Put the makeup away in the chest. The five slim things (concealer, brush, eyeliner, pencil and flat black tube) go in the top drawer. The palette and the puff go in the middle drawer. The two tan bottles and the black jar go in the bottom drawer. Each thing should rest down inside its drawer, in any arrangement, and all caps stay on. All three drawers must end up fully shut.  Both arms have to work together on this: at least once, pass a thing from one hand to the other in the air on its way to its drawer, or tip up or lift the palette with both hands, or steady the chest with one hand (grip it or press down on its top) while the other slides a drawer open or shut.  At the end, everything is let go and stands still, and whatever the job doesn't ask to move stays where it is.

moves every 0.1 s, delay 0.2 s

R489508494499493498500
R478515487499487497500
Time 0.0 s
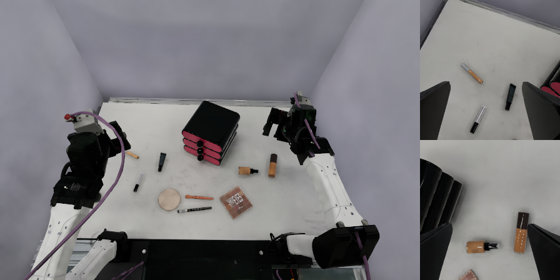C557 R569675379497555584598518491089 L420659357477532592595485528089

R469522481498481495500
R461517479501477494500
R458509481504475495500
R459507483505474495500
R460508483505474495500
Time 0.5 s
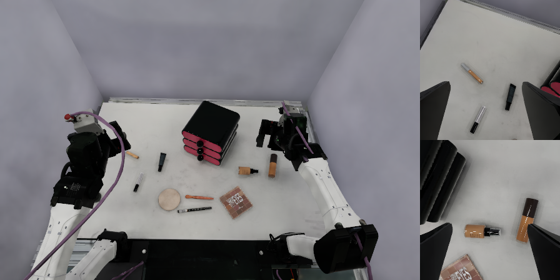C557 R562686372487562578599514505089 L420659357477532592595485528089

R460510484504474495500
R459511483504474495491
R459511483504474495491
R459512482504474495487
R459512482504474496493
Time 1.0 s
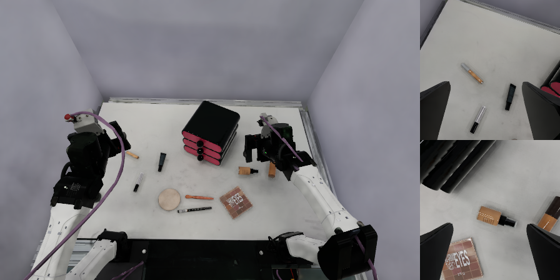C557 R548694365469565569594510533084 L420659357477532592595485528089

R459512482504474496489
R459514482504475496494
R459516482503475496490
R459519482502475496494
R459521482501474496489
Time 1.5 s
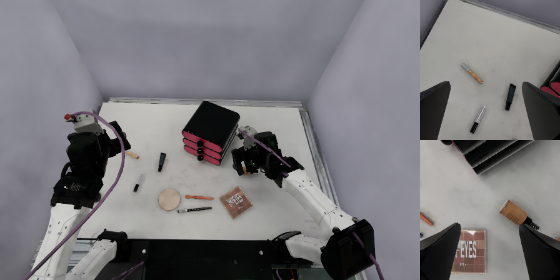C557 R534701356454568557581505559068 L420659357477532592595485528089

R459521482501474496493
R459521481501474496489
R459521480501474496493
R459521480501474496489
R459521479501474496493
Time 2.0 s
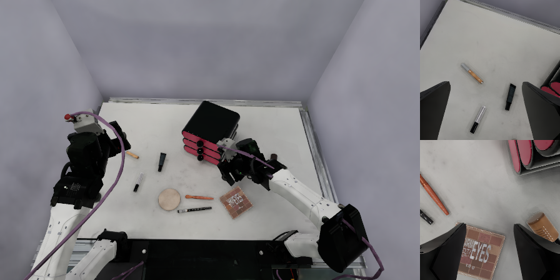C557 R521711348445573540561502579053 L420659357477532592595485528089

R459520480501474497494
R458517481501474498500
R467506489503481500500
R467502492503482501500
R467498494504484502500
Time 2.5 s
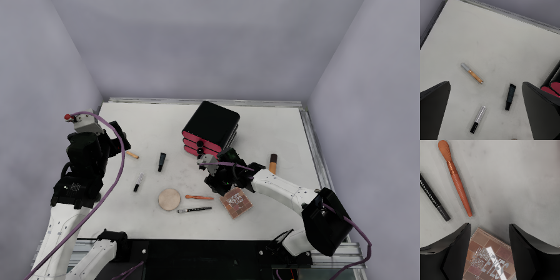C557 R509723339443580519536503593044 L420659357477532592595485528089

R465500494503483502500
R472499495502487502500
R476498495502488503500
R478496497502490503500
R476496496502489503500
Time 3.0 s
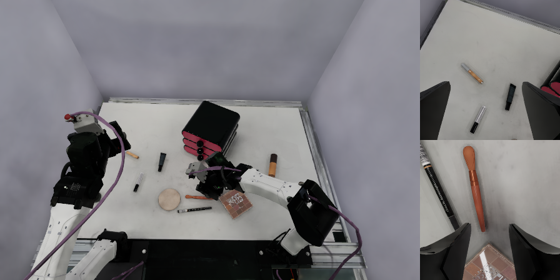C557 R502727335443582510521503598044 L420659357477532592595485528089

R476496496502490503500
R478496496502490503500
R480495496502491503500
R480496496501491503500
R480496496501492502500
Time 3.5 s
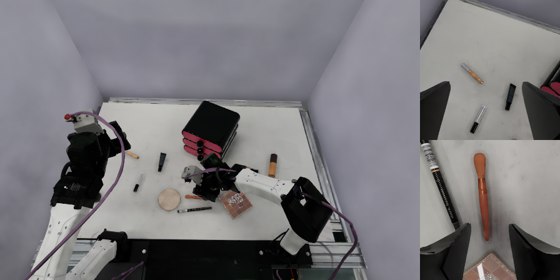C557 R498729333443582505512503599044 L420659357477532592595485528089

R483495497501493503500
R485493498501494503500
R488492498501495503500
R489492499501496503500
R489493499501496503500
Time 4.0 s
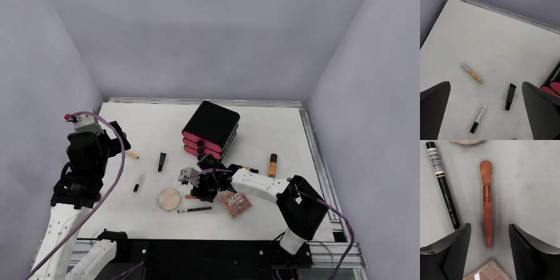C557 R496730333443582502508503600044 L420659357477532592595485528089

R489493499501497503500
R490494499501497502500
R493496499
R497498499
R500500500
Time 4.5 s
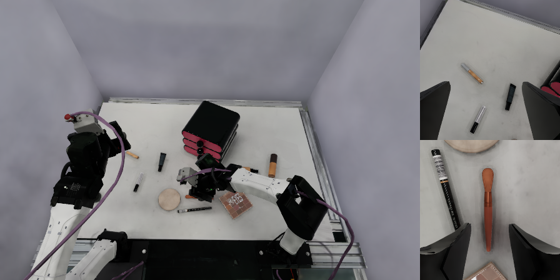C557 R494728332442581502506502600044 L420659357477532592595485528089

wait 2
R500509500
R499515500
R498519500
R499516500
R500514500
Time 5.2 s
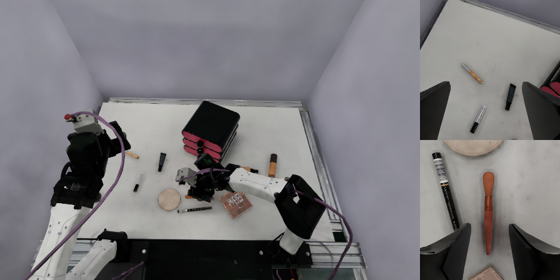C557 R492730333442581501505502600044 L420659357477532592595485528089

R502515499
R503516498
R504516498
R504515498
R503515498
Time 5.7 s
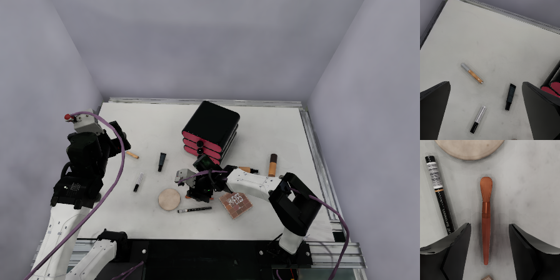C557 R492734333441581501505502600044 L420659357477532592595485528089

R504515498
R504514497
R504511497
R504509498
R504508497
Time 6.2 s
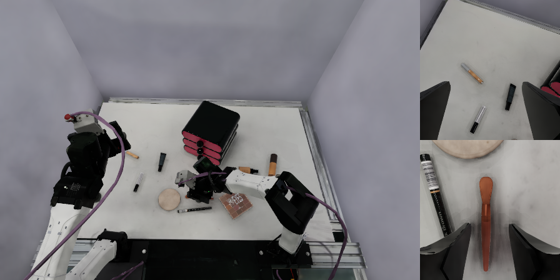C557 R491736333441581501505502600044 L420659357477532592595485528089

R505508497
R506508496
R506508496
R505507497
R502503499
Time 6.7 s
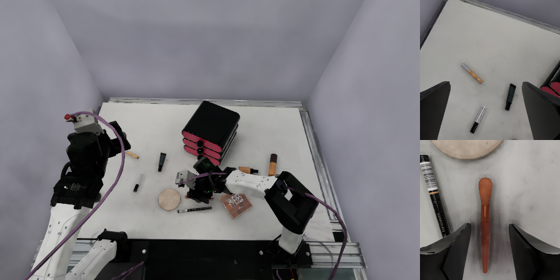C557 R491737333441581501505502600044 L420659357477532592595485528089

hold
hold
R501502501
R501504500
R501504500
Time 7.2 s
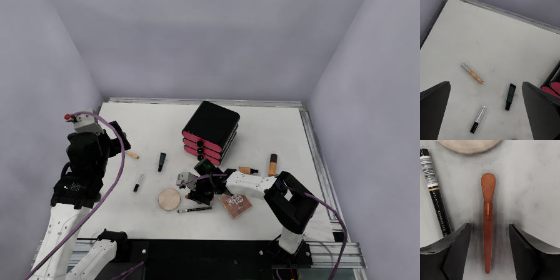C557 R492738332441581501505502600044 L420659357477532592595485528089

R501503500
R501503500
R502503500
R502503500
R502503500
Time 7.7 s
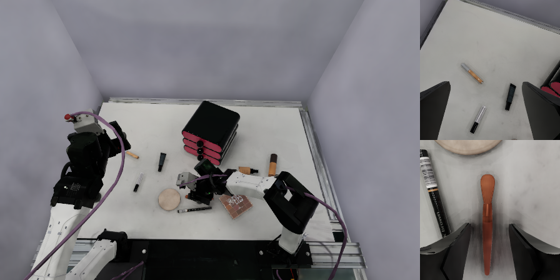C557 R492738333441581502505501600044 L420659357477532592595485528089

R502503500
R502503500
R502503500
R502503499
R502503500
R502503500
R502503499
R502503499499500499460
R502503499499500499460
R502502498498500499469
R503503496497500499492
R503503496497500499492
R503502496497500499492
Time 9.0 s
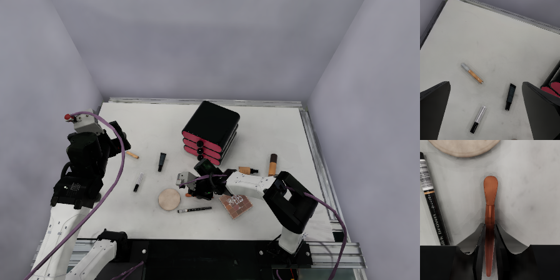C557 R491738334440580503505500600009 L420659357477532592595485528089

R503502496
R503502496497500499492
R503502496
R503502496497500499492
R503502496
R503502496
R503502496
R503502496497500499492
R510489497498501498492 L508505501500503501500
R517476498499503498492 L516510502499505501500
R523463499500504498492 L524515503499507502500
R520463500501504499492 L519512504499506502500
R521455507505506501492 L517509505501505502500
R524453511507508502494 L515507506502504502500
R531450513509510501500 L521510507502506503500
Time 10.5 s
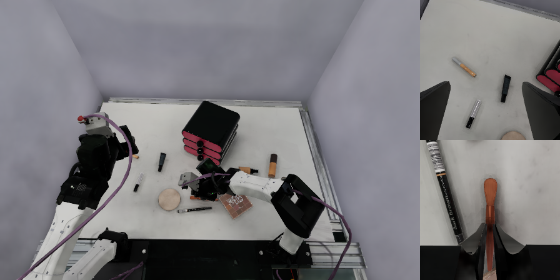C557 R497733331444583501506502600000 L427664357484535592597487521089

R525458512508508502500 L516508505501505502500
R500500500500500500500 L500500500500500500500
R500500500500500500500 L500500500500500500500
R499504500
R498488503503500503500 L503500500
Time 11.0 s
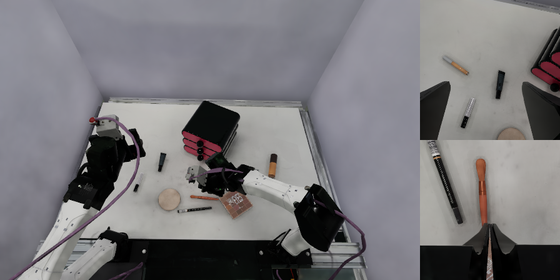C557 R503726333445583508512498599000 L432668358490536593598488515089

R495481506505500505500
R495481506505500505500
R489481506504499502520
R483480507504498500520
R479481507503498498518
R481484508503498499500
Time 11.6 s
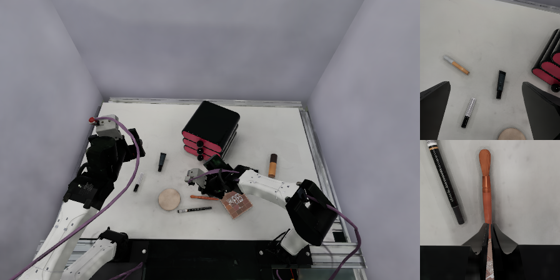C557 R504729332448585505512501599010 L432668358489536593598489516089

R487492505501499497524
R492494504501500496524
R488492505501499496518
R486490505502499497500
R486490506501499497500
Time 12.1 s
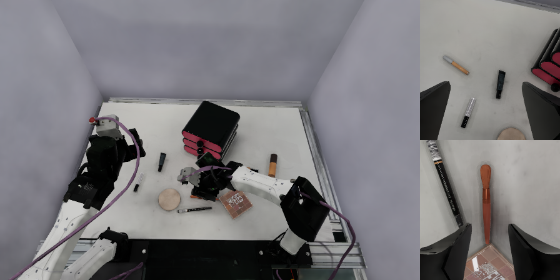C557 R499727333452587504509500600043 L432668358490536593598489515089

R488491505501500497500
R491491505
R494491504
R496491503
R495491504
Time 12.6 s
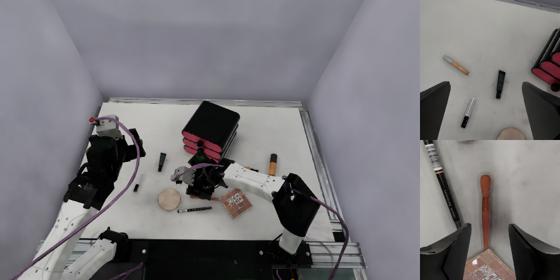C557 R496727333456590502507501600043 L433668358490536593598489515089

R494490505502500502500
R493490505503500502500
R494491504502500502500
R496494503
R498497501
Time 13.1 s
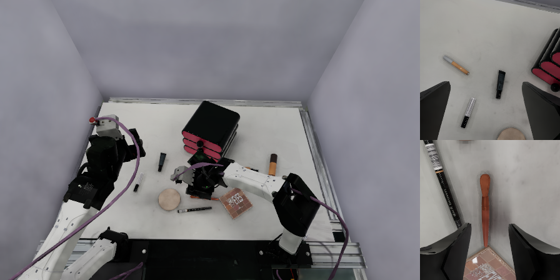C557 R495726334456590503507500600043 L433668358490536593598489515089

hold
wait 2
R501509498499500499500
R502519495498501497500
R503527494497501496500
R503532493497501496500
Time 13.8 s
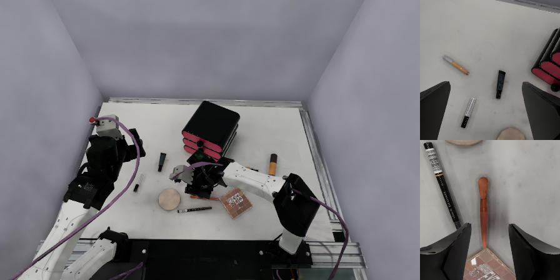C557 R495725334456590504507500600043 L433668358490536593598489515089

R504532493497501496500
R504524495498500498500
R503519497
R502518498
R503519498
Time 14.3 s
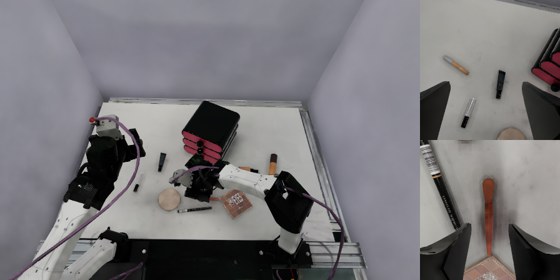C557 R495732332459591501508502600043 L433668358490536593598489515089

R503518498
R503518497
R503518497
R503516497
R504516497
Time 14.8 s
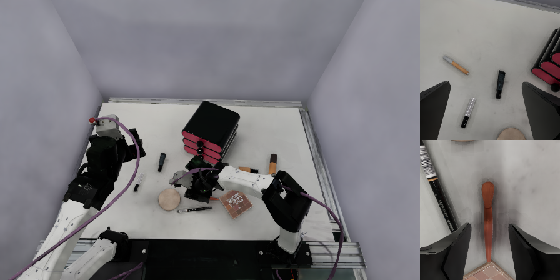C557 R495735333459591502508502600043 L433668358490536593598489515089

R504515497
R504514497
R504513497
R504511497
R505511496
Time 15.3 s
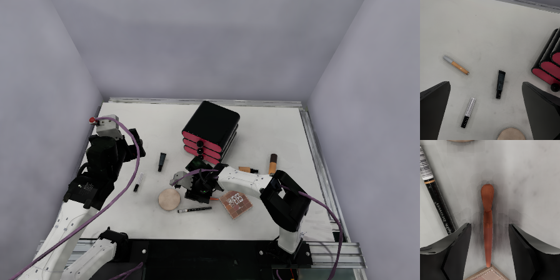C557 R495737333458591502508502600043 L433668358490536593598489515089

R505511496
R505511496
R504509497
R501505499
hold
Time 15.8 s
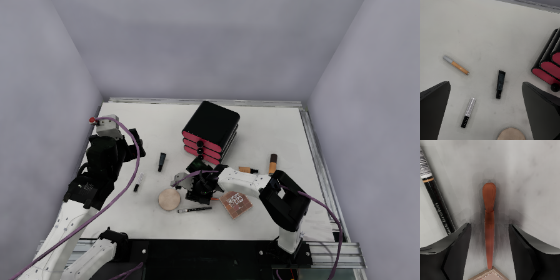C557 R496739332459591501508502600043 L433668358490536593598489515089

R499501500500500500460
R499501500500500500460
R500501500500500500468
R501501499500500500492
R501501499500500500492
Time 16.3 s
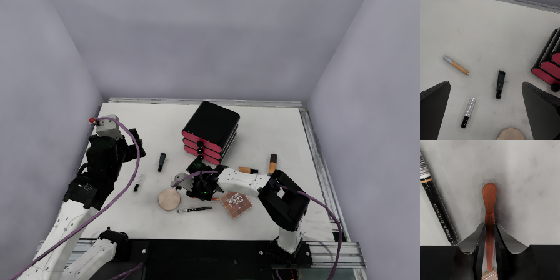C557 R496739332459591502508502600009 L433668358490536593598489515089

R501501499500500500492
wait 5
R505487498504502499492 L508505501500502501481
R509472496509504498492 L516509503499505501481
R513458495514505497492 L522514504499507502485
R512457497513505498492 L516514504499505502500
R518453500515506498492 L516518504499505502500
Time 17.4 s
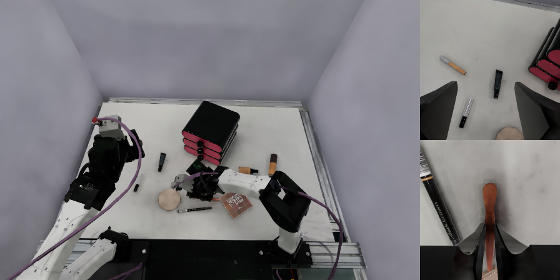C557 R497737330461592506509498600009 L437668358494536593599489511071

R528458500515508497492 L517517504499505502500
R538460497516509495492 L521518505499507503500
R532465497513508496492 L516513504500506502500
R531462503515508497492 L516513505500506503500
R533462507515508496492 L517514505500506502500
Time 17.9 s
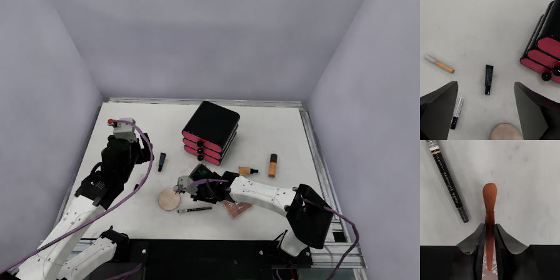C557 R503724329463590521513483598009 L444674359500539592599491504070

R540461508517509495492 L523517505500508503500
R534465507514507496492 L518516504500506503500
R534464509514507496492 L518515503500506503500
R536465510512506496492 L518513504500506502500
R540462512513506495492 L521516505500507502500
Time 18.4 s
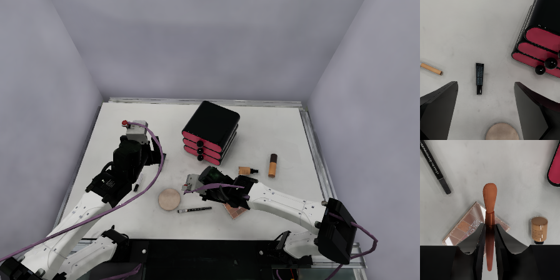C557 R512712330466586538519467592009 L451678360506540592600493496070

R536466511511505496492 L517515504500506502500
R537464512509504496492 L518516503500506503500
R539464514505503496492 L520515503500507502500
R541459515504502497492 L523516504500508502500
R532459512504501499492 L517515503500507502500
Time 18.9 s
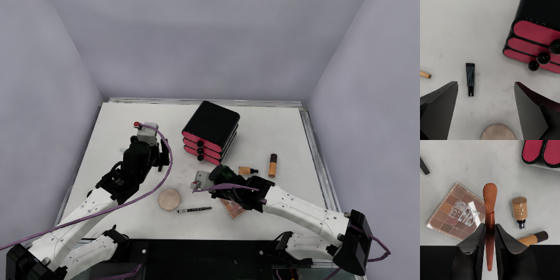C557 R521703332470583547521458588009 L458682361512540591599495489070

R528457509504499500492 L523518504499509503500
R527459506 L530520504500511503500
R527463506 L539524505499514503500
R526464506 L542527505499515503500
R519470502 L539524504499515502500
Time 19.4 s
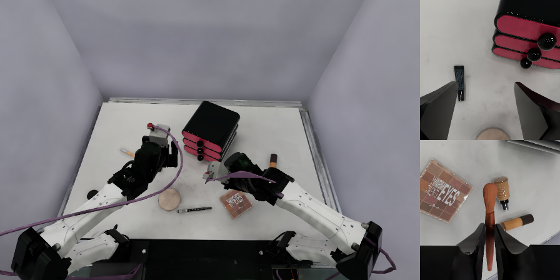C557 R532693337473583549523456587009 L467688363518542589598498481070

R514475501 L535519504500514501500
R511479500 L530515503501512501500
R509481500 L521508502501509500500
R507482500503500502492 L518505501501508500500
R505482500503500503492 L516503501501507499500
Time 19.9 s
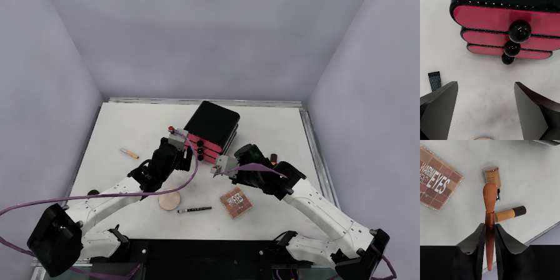C557 R537688338474584548521456587009 L479698364528546584594502467070

R505482501503500503492 L517504502501507500500
R505482501504500503492 L517504502501507500500
R505482502504501503492 L516502502501507499500
R503483501504501502492 L515498502502506499500
R502489501 L515496503502506498500
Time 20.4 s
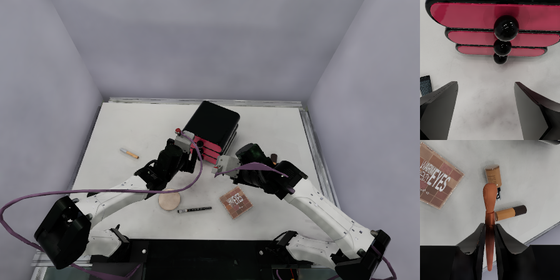C557 R538687338473584548521457588009 L483702364532548582593503462070

R501497500 L515497502502506498500
R501503500 L512495503502505498500
R501503500 L510493503502504498500
R500503501 L509491502502504498500
R500503501 L508491502502503498500
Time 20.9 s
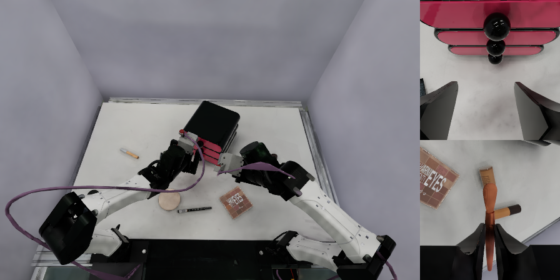C557 R538683338471581550523455586009 L486704365534548581591503459070

R500503501 L508491502502503498500
R500503501 L508491502502503498500
R500502501 L507491503502503498500
R500502501 L505493502502502498500
R500502501 L503496501
hold
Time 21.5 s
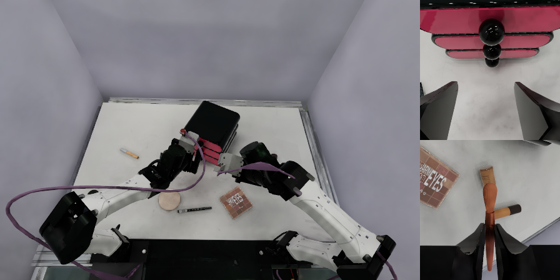C557 R538683338471582550522455586009 L488702365537546581590503457070

hold
hold
hold
L503502506495499503494
L507503512490499505494
L510503517486498507490
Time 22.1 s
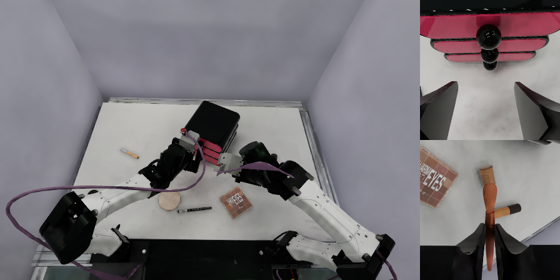C557 R539683339472582550523455586009 L488701365538545581590502456069

L507509516483498508494
L502515511483498509492
L497519508484497508500
L494518505486497507500
L492515501489497505500
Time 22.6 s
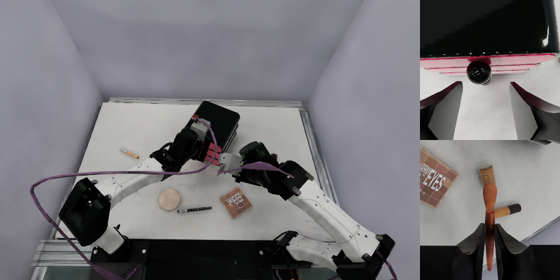C557 R539683339472582550523455586009 L496698374536554576589503455058

L493512501492497503500
L494510501494497502500
L495508504495497501500
L495507504495497501500
L495506504495497501500
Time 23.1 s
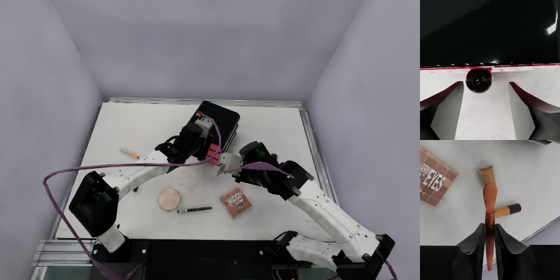C557 R539683339472582550523455586009 L497701376533561572589504455056

L495505504496497501500
L495506503496498501500
L494506502496498501500
L493507501496498501500
L492506500496497501500
